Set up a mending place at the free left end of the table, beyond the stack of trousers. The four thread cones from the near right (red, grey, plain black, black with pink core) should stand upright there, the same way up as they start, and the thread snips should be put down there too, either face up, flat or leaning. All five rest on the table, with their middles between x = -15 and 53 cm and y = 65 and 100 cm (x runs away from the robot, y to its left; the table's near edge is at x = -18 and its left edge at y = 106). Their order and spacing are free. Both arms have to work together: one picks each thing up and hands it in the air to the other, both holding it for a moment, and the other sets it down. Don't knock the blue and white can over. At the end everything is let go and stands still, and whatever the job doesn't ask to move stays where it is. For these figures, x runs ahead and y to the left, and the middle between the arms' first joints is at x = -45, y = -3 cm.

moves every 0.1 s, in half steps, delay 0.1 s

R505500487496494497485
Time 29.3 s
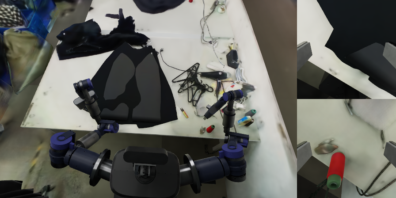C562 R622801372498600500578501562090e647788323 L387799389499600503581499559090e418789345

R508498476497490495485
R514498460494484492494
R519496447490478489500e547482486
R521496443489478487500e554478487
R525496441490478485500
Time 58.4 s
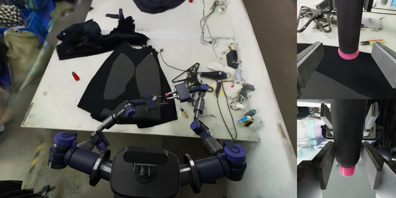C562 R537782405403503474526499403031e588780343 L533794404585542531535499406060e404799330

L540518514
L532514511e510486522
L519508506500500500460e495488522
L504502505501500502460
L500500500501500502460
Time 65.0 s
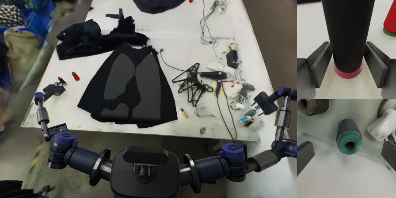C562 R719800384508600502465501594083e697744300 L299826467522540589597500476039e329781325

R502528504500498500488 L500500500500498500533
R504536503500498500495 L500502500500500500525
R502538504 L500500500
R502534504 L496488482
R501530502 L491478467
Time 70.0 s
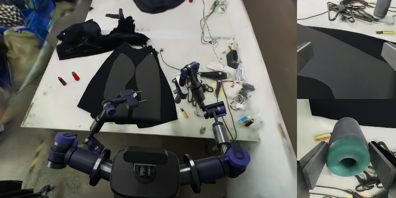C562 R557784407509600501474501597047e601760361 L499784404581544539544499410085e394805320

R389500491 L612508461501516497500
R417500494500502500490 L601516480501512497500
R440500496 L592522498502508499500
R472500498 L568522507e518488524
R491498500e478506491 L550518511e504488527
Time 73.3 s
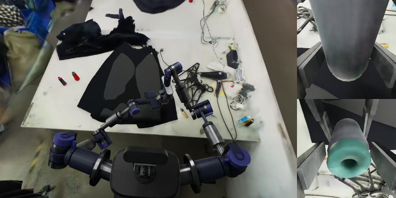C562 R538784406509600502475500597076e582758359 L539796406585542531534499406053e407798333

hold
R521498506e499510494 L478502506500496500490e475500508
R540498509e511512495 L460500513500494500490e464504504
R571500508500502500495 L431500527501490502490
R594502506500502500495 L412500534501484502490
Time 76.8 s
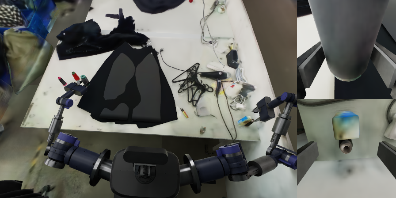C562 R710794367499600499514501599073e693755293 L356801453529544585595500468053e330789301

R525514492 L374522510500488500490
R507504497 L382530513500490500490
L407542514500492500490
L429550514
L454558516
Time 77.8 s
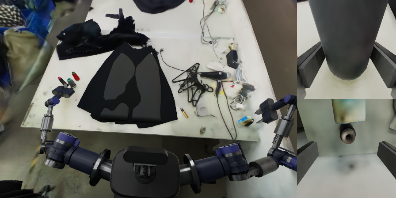C562 R713796366499600499515501599073e694754291 L324823458521544587597501476053e326785304

L500516500
L500504500
hold
hold
R503514501500502500487 L501500502500500500533
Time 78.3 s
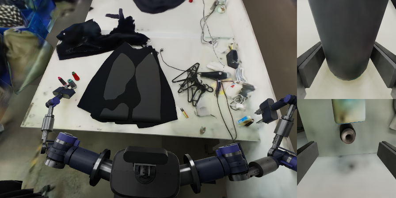C562 R713796366499600499515501599073e694755291 L323825458521544587597501476053e327786304

R503528501500502500487 L501502502500500500533
R502532499500500500495 L500500500500498500524
R500534500
R500536500 L497488484
R502536499 L492480466
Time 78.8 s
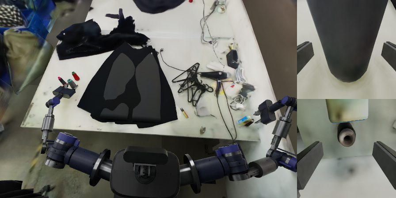C562 R714803366499600500515500599061e693757289 L324824458521544587597500476085e326785302

R502536499 L488470448
R502536499 L484460434
R500532500 L484466443
R500528500499502498500 L487476455
R500526500499502498489 L495488476e501502479
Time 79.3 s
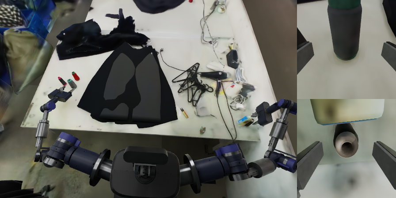C562 R715812366500600499516501599061e691760288 L321815444521544587597500476085e322783291

R500524500500500500489 L498498492e507508497
R500514500500500500495
R500504500
hold
hold
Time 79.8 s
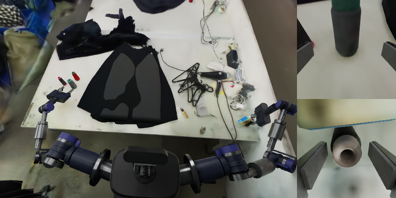C562 R715815366500600499516501599050e691762288 L320815443521544587597500476085e322783289

hold
hold
R500502500500500500460 L515486499499502498488
R500502500500500500460 L531474500501504497488
R499500498500500500466 L554458501502508499495
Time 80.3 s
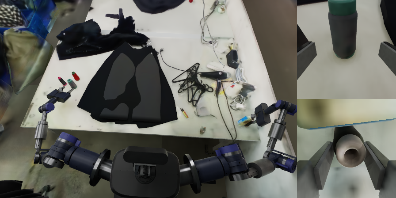C562 R715815366500600499516501599034e691762288 L323812443522543587597499475075e322784289

R500500500500500500466 L571446499500510500500
R510484502498500501466 L591438496501512502500
R520466504 L605434496501512502500e519516515
R523458515 L614440496500514500500e527524524
R521456525 L620446495500514500500
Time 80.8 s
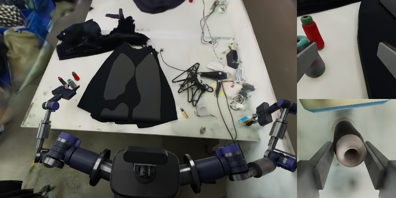C562 R717810367500600498516502599034e691759293 L348796442532544584594499465074e323784292

R512452552 L622456494498514501500
R505450575 L624462493499514503500
R501442593 L625466493499514503500
R496438602 L627472492496516502500e541524551
R478446588504498500490 L626476490496516502500e549526554
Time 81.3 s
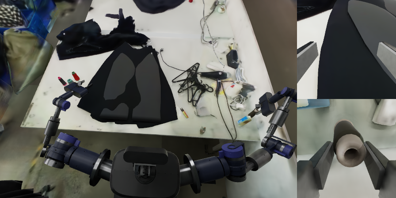C562 R720797386501600497516502599034e688754312 L380787440542546578588499453074e330788301

R463456571 L628474489498514501500
R442472546500496500490 L629480482498516501500
R423482533 L627482478498518501500
R400492518500494500490 L627486474500518500500
R380498509500490500490 L628488471500518500500e565524537
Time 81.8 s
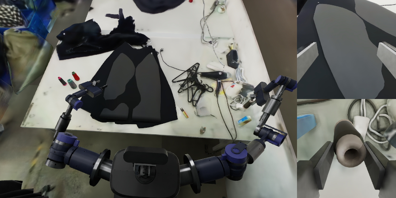C562 R703790398501600499513501599034e680754327 L414782435553548570580499440074e341793314

R368502504500490500490 L627492468500518500500e572526534
R367502505500490500490 L627492465502518499500
R367502505500490500490 L626498461502520499500
R368500504500490500490 L625500460501520497500
R367500505500490500490e452526530 L623502456501520497500e570520517
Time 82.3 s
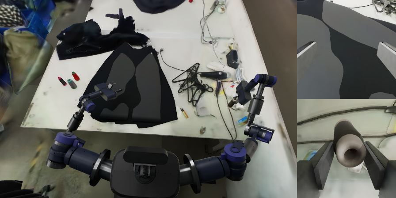C562 R668790399501600499505501600034e669763332 L447782425564547560569499427074e357798321

R367500505500492500490e449522532 L624502453501520497500e575520513
R367498505500490500490 L623504451501520497500
R366498507500490500490 L620506451502520499500
R366498507500490500490 L620506451501520497500
R366498507500490500490 L622506450503520496500e575512499
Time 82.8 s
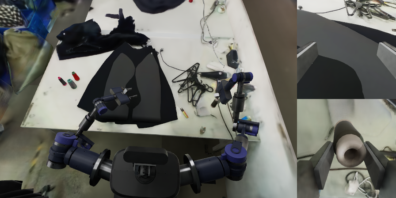C562 R634790400502600499497501600034e652769341 L479783412575545548554498416074e374802324

R366498507500490500490 L622508450503520496500e579512497
R366496507500490500490e425500538 L621508448501520497500
R366494507500490500490e423496537 L618508454501520497500
R367494509500490500490 L615508458501518497500
R365496510500490500490 L605516478501512497500e570498502
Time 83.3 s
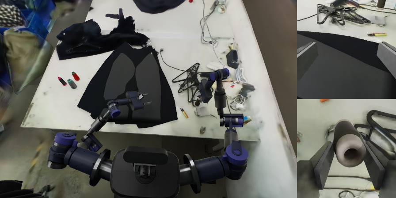C562 R599789402502600499489502599034e631770351 L510786400584543534538499408074e390803325

R365494510501490502490 L596524496502508499500e565496502
R366492507501490502490 L571522505
R366494507500490500490 L549518510
R365494510500490500490 L524510508
R365494510500490500490 L508502503
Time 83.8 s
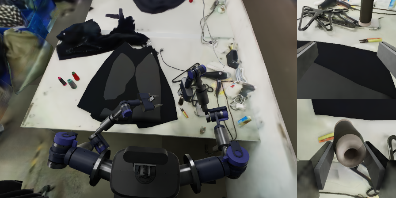C562 R564788405502600499481502598034e606766357 L526791401585543531535499406074e401802326

R379494507500490500490
R392492506500492500490 Le486496511
R418494504500494500490 Le484496512
R439496503
R471498501e465498492
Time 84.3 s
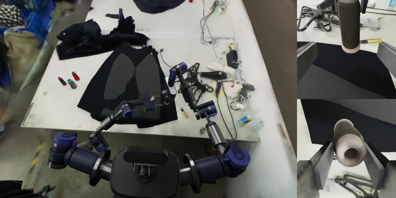C562 R540787406502600499475502597034e588760359 L527791401585542531535499406074e401801328

R491500500e481504494
hold
hold
hold
hold
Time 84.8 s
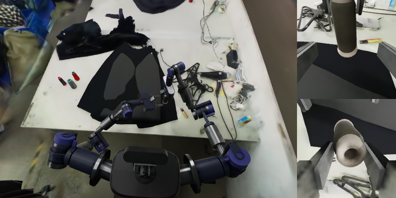C562 R539786407502600499475501597034e585759359 L527791401585542531535499406074e401801328

hold
L516510506500502500489
L533520513500502500489
L544524518
L549526519
L544522517
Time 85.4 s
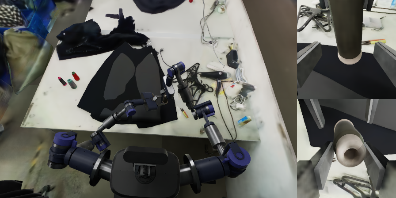C562 R539786407502600499475501597034e585759359 L534796405585542531535499406064e404799330

L537516513e512486521
L521506506502500499460e497490521
L505500502502500499460
L499502503500500500460
L500502500500500500460
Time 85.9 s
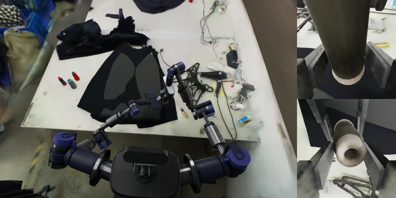C562 R538786407502600500475501597034e585759359 L540798406586542531534500406042e407797333

L500500500500500500460
L500500500500500500460e489494514
Le489494514
hold
hold
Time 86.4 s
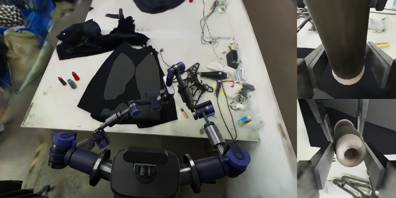C562 R538786407502600500475501597034e585759359 L540798406586541531534500406042e405797334

hold
hold
R500500500500500500530
R500500500500500500530
R500500500500500500523
hold
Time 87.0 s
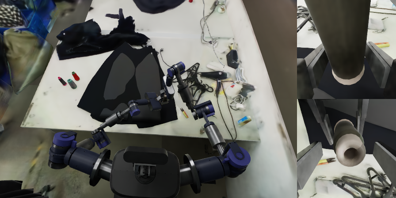C562 R538786407502600500475501597064e585760359 L540798406586542531534500406042e404797334

R520500504e497510495 L481498507500498500490
R540498509e509512496 L462498514500494500490e471504501
R559506507500510500490 L434498525500488500490
R569514504502520499490 L416500532500486500490
R557526490500534500500 L397500539500482500490
